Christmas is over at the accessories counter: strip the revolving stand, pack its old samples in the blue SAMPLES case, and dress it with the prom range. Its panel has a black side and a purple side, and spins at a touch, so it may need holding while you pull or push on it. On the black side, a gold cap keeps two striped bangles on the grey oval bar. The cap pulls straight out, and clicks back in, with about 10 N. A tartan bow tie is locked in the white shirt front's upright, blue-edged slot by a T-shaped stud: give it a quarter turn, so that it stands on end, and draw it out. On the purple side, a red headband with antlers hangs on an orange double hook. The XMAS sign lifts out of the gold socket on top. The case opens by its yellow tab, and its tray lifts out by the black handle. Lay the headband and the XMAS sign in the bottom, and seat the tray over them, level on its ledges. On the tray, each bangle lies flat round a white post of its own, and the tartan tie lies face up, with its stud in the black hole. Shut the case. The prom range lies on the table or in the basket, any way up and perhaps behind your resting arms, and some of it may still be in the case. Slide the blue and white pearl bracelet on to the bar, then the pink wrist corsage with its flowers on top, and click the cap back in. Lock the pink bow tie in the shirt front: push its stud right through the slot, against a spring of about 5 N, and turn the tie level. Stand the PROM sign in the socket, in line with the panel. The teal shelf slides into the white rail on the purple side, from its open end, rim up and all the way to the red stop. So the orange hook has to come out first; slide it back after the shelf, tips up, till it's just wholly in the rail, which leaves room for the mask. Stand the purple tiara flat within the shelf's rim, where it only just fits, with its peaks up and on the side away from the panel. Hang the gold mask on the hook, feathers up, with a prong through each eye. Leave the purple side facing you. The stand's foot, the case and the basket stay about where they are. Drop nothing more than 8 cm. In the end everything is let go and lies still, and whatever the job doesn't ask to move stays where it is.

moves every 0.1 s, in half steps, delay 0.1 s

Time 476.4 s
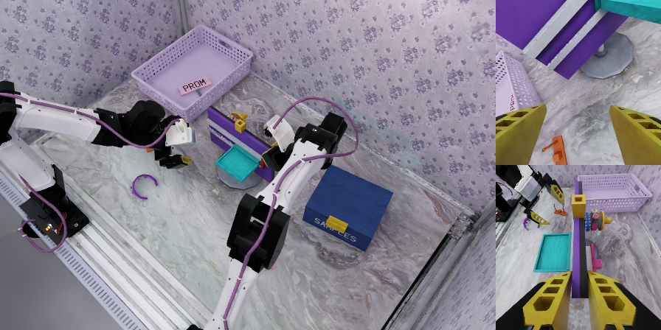C556 R514719411442562552567501574018 L458739432563571532515529406082

L417502519409410513500
L418508516411406515500
L420516514413404518500
L419520512414402522500
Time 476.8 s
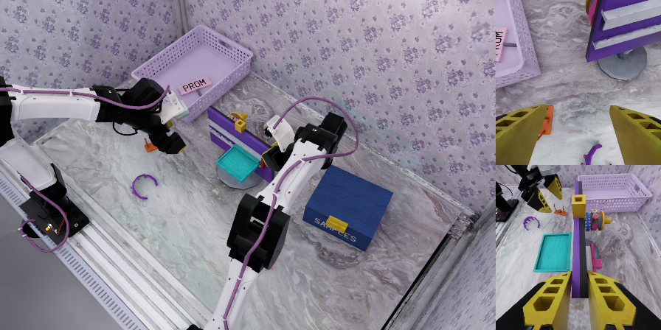C556 R514719411442562552567501574018 L449737439545586523560489421082

L421516511417400523500
L420510509421398524500
L421508507424396525500
L420508505425396529500
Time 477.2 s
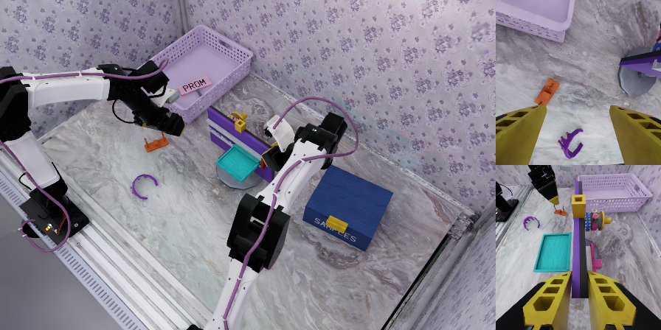C556 R514719411442562552567501574018 L442737444531594511588475461082

L422506504428396530500
L431506509434400529500
L437506513440404527500
L447516514451420523500
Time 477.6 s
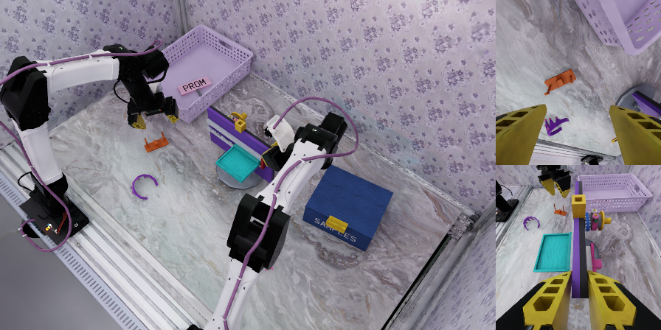C556 R514719411442562552567501574018 L436738450520598495597481516082

L455526511460436518500
L463532486467460515500
L469532469473478513500
L475520467480488510500
